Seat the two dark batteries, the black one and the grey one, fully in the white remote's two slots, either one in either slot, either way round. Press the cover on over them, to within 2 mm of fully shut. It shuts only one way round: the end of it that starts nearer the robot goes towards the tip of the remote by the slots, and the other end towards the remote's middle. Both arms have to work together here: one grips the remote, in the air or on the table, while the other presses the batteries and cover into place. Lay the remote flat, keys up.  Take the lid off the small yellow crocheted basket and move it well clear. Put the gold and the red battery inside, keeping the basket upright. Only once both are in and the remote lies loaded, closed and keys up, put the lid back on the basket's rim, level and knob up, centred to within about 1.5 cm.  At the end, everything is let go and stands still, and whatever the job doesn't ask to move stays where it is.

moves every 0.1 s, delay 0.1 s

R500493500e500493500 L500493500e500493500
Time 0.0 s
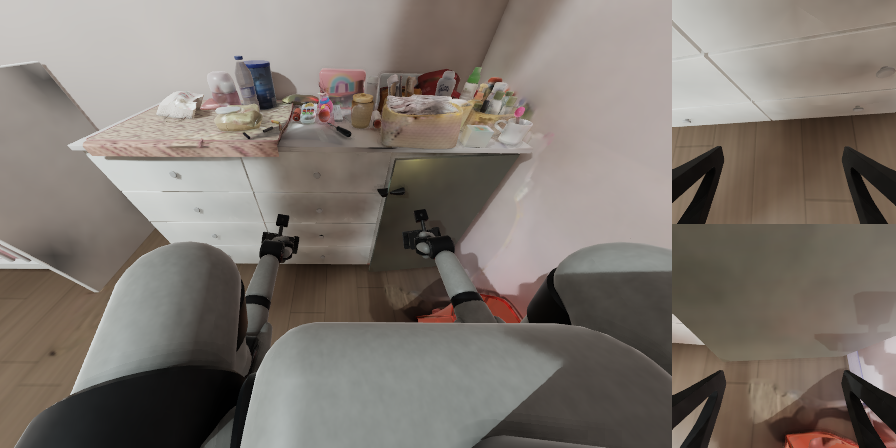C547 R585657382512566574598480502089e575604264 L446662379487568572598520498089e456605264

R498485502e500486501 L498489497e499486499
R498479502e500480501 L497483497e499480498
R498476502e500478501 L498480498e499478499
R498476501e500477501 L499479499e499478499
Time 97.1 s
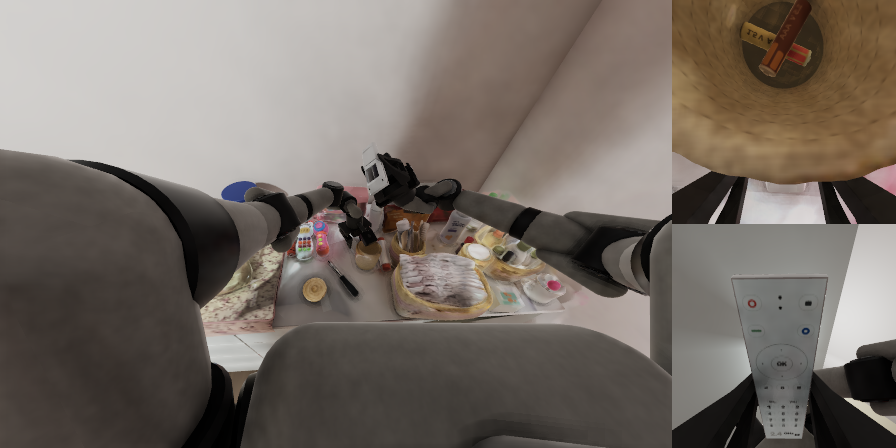C546 R517551341432429484428569501037e601559288 L520650365509598483410501457049e472560309

L501500498
hold
L499500500500500500460
L501499500500500500460
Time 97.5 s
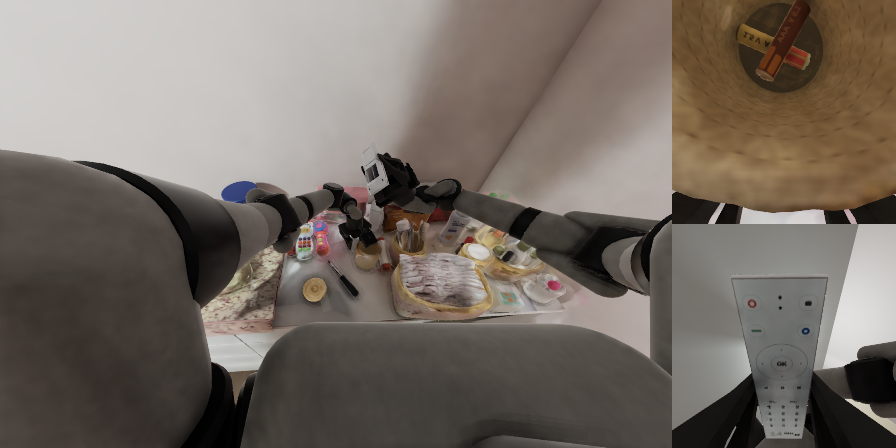C546 R517551341432429484428569501037e601559288 L520651365509598482409500458049e473561309

L500500499500500500464
L500500499500500500470
L500499500500500500470
L501499500500500500470
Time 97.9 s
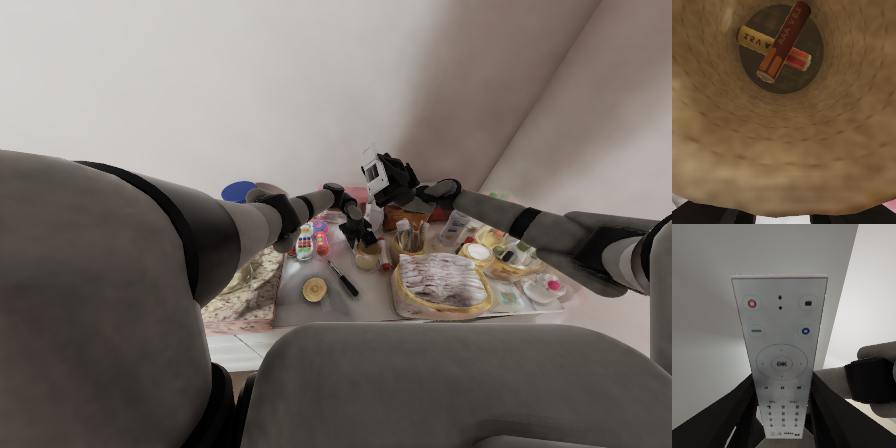C546 R517551341432429484428569501037e601559288 L520651365509598482409501458030e472560309

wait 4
L499488502
L497476504
L490460509
L479449514
L468445508502501498490
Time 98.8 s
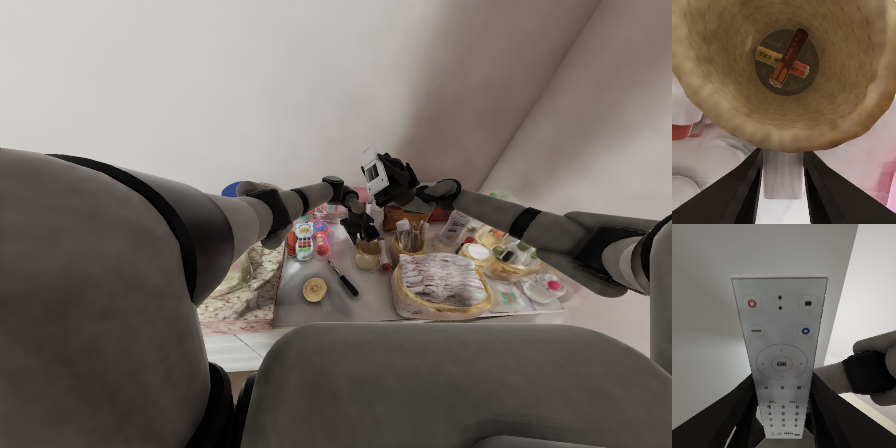C546 R517551341432429484428569501037e601559288 L521641364511598481409502459030e467556309

L462447499502504495490
L453450493502505493490
L452451490503505491490
L454450488503506490490
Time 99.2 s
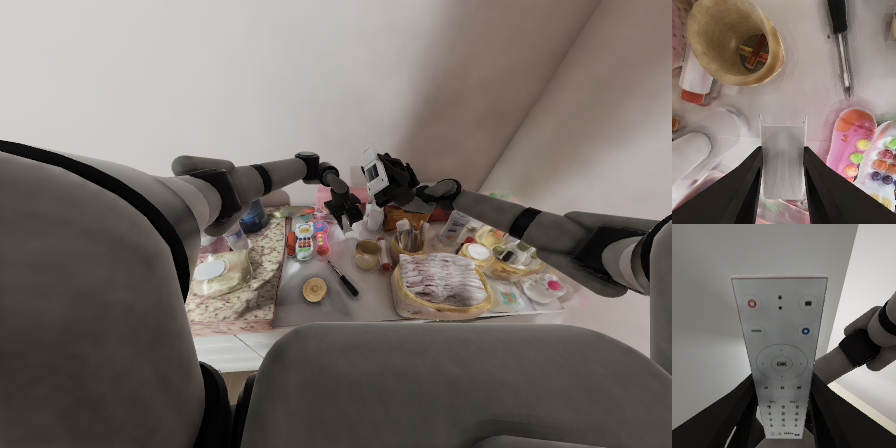C546 R517551341432429484428569501037e601559288 L508621363519597482407511464030e450545306

L455449488503506490490
L457449488503506490490
L459449488503506489490
L467447488503506489490
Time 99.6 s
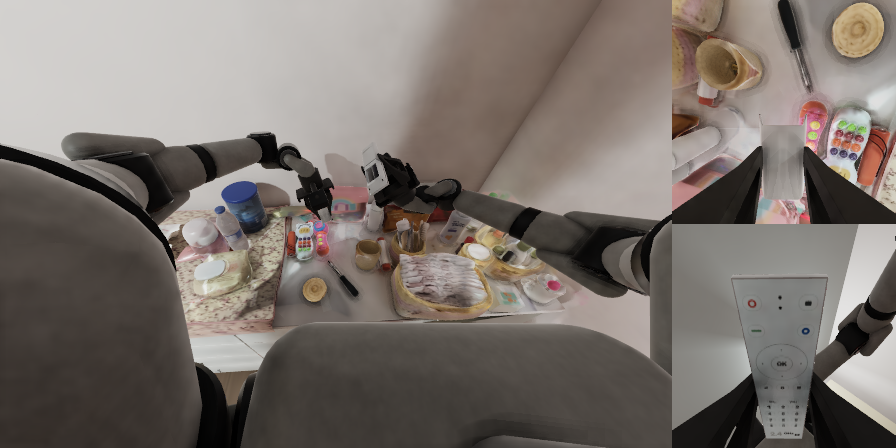C546 R517551340432429484428569501037e601559288 L491603357531593481407526474030e435535298

L474447487503506490490
L485445485504506490490e485480482
L492444484504506490490e488479483
L502444483503507490490
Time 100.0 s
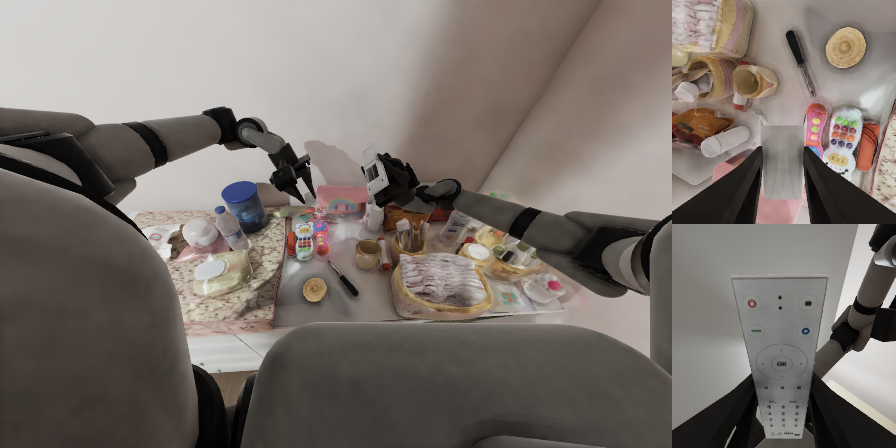C546 R517551340431429484428569501037e601559288 L484582352545587481411542482030e428527290

L509444483503507491490
L519443481503508491490
L523443481504507490490
L524442481504507490490
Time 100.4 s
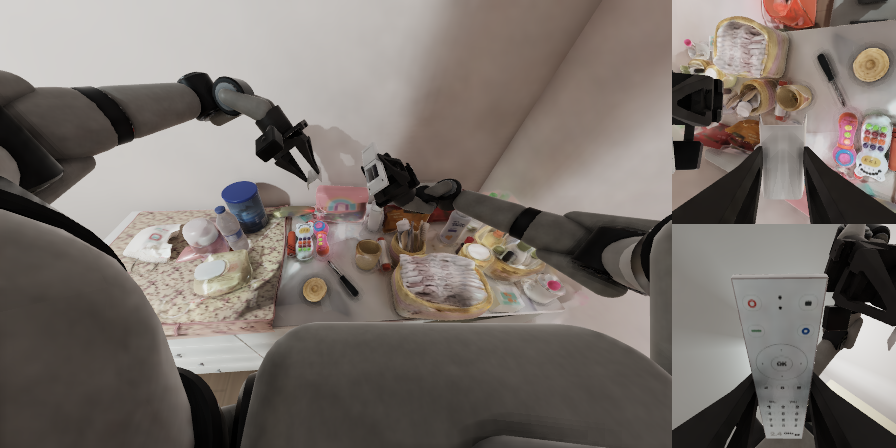C546 R517551340431429484428569501037e601559288 L489560345556580479417556491030e427519286

L524443480503507490490
L525457483503506493490
L527471486503505495490
L530492491501502497490
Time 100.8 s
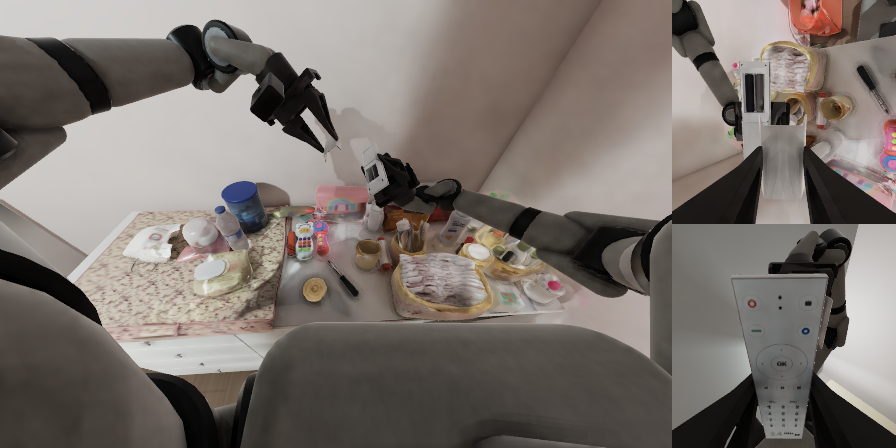C546 R517551340431429484428569501037e601559288 L498542338564573476425566499030e428513283

L531509495
L520509497
L508502498
hold
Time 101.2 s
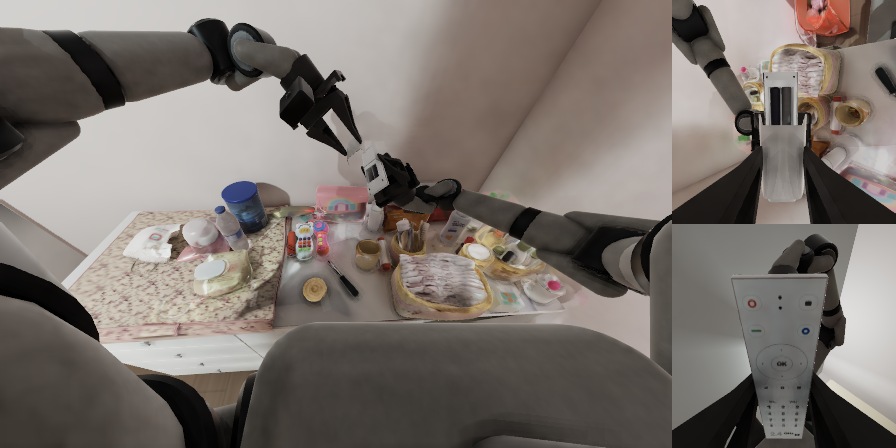C546 R517551340431429484428569501037e601559288 L509542335565572476426568502030e429512284

hold
hold
L503503494
L506506486501498500490
L508508482
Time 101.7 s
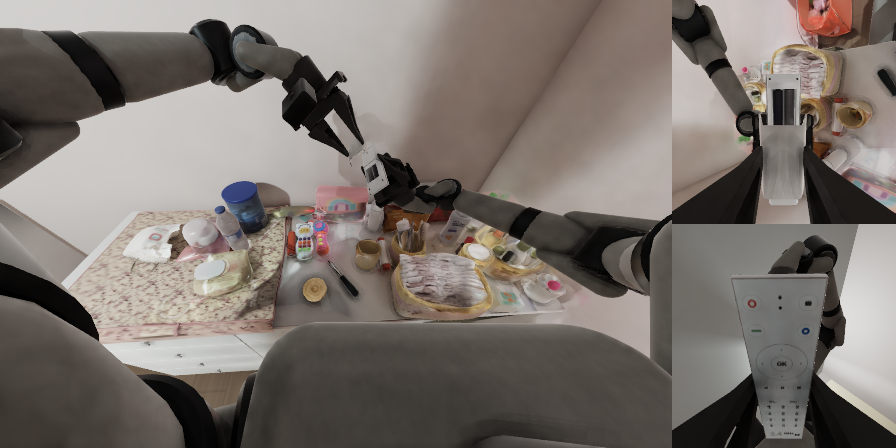C546 R517551340431429484428569501037e601559288 L510542333566571476427568501030e428512283

L506507485501498499490
L506507492
L507508496
L508508499
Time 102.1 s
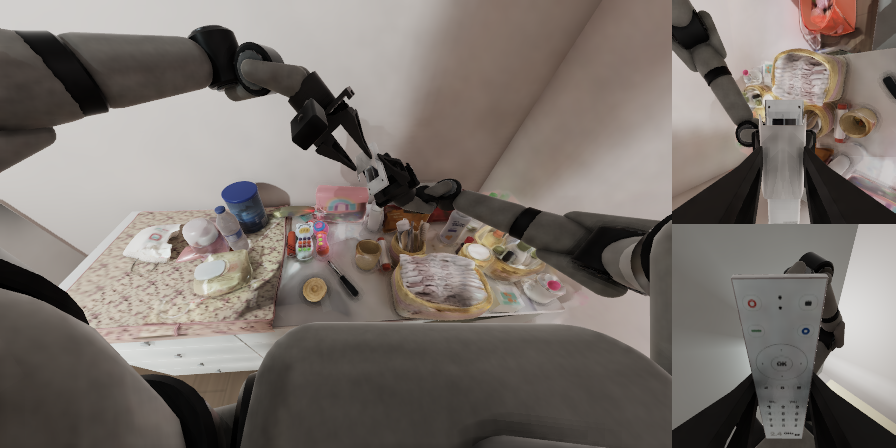C546 R517551340431429484428569501037e601559288 L512545328567571478428569501030e426511279

L509509498
L506507499
L504503498
L502500499
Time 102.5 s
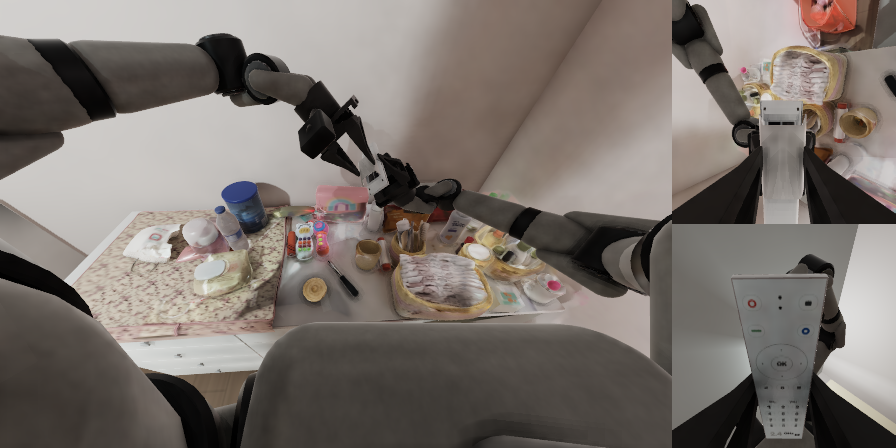C546 R517551340431429484428569501037e601559288 L514548329567571479427569500030e426512280

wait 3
L503501498500501499507
L504502496
L506504496
L506505499
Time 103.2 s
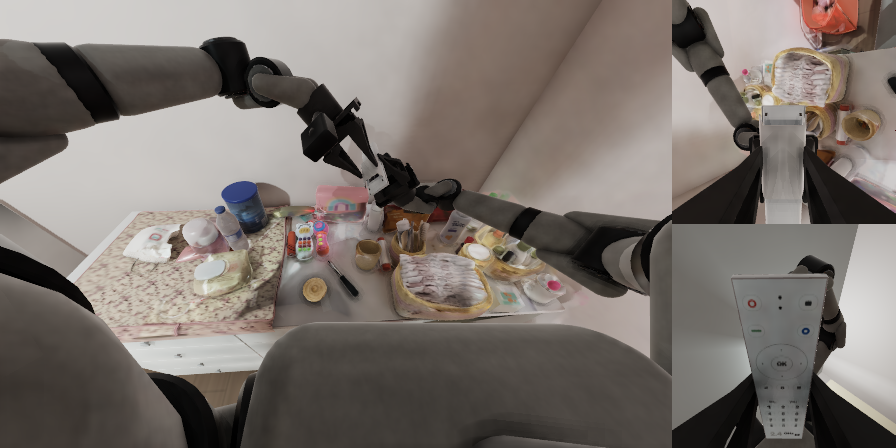C546 R517551340431429484428569501037e601559288 L515549328567571479428569501030e426513280

L506505499
L506506499
L506504499498502500500
L506504500498503500500
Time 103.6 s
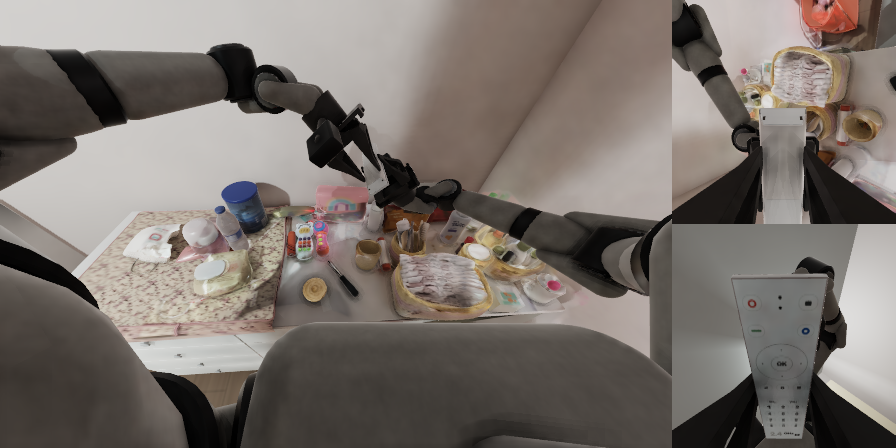C546 R517551341431429484428569501037e601559288 L517550328567571479428569501030e426513281

R499498499 L506504499497504500500
R497496497 L505503498497503499500
R497495497 L504501498498502499500
R496495496 L503502498
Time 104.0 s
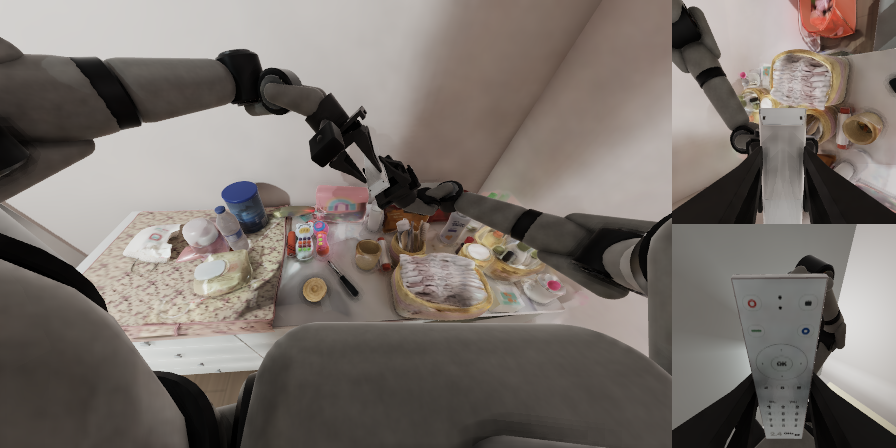C546 R518552341431429486428570501037e601559287 L518552329567571476427569501030e427515283

R496494496 L503501498
R496494496 L503501498
R496494496 L503501498
R496494496 L503501498
R496494496 L503501498
R496494496 L503501498
R496494496 L503501498
R496494496 L503501498
R496494496 L503501498
R496494496 L503501498
R496494496 L503501498
R496494496 L503501498499501500518
R496494496 L503501498499501500518
R496494497 L502500498499501500512
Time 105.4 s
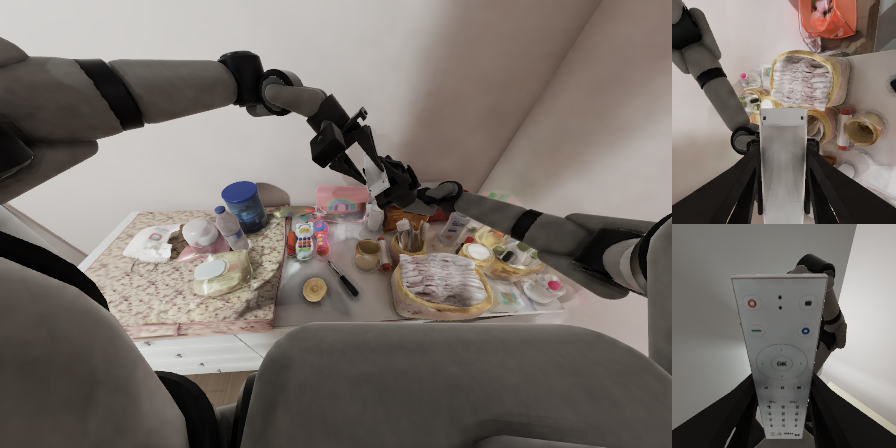C546 R518552341431429485428569501037e601559287 L518552328567570475428569501041e427515284

hold
hold
hold
hold
